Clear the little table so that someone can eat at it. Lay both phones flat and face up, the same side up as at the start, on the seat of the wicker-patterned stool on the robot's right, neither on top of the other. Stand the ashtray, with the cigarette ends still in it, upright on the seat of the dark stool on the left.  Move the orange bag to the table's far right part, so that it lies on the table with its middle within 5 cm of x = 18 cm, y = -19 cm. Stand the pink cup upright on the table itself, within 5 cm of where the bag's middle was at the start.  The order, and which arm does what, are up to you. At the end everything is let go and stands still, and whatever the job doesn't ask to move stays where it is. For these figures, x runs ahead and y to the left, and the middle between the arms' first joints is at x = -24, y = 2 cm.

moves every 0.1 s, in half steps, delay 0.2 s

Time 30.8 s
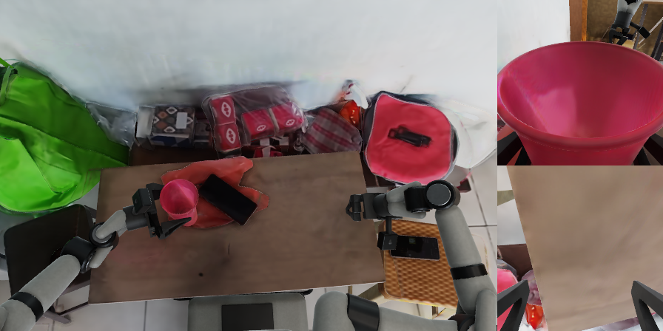C566 R574751326473595516404475487089e606698246 L458718319593517532533499406076e399660233

R430484503508476502500 L435484523
R432478509508476500500 L435490521502496498490
R434482507506478500500 L435492521
R434486503506478496500e482426535 L435498519502496498490
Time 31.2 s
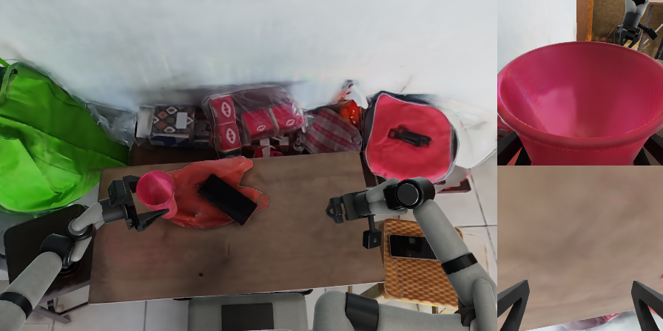C566 R559749326467593515409473469089e605690249 L445716324592517534535499406076e398660233

R434488503504480494500e476434539 L437500521
R428492499500480498500 L441502521500498498490
R430498493498480496500 L441504519502496498490
R430494497500482494500 L441506519
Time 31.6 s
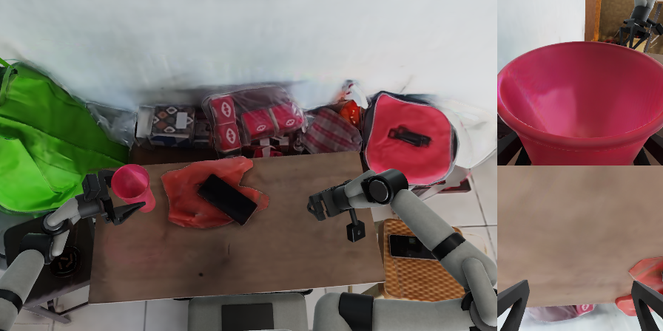C566 R545745328466593516414476454089e601675257 L430716329591517538538499408076e397662236

R426490501502482494500 L439508519500498498490
R426492499502482494500 L447506518500498498490
R428494499500484492500e452470544 L455506514502498498490
R430492501500484492500e448474544 L480504507
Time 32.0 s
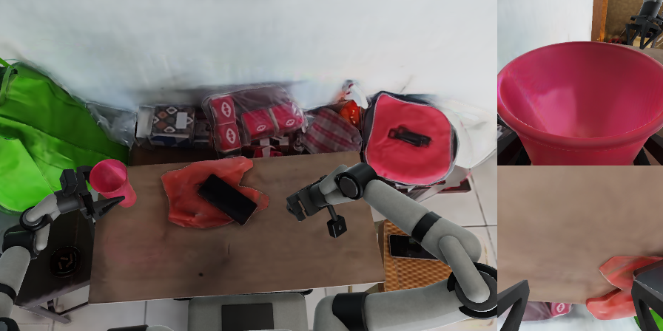C566 R531743329468594513420480443089e593663266 L416718332590517540541499409076e397665240

R434494507502486490500 L500498504
R432494505502488490500 L510494502
R428490507504486490500 L508492502
R429492511507486488500 L508492502
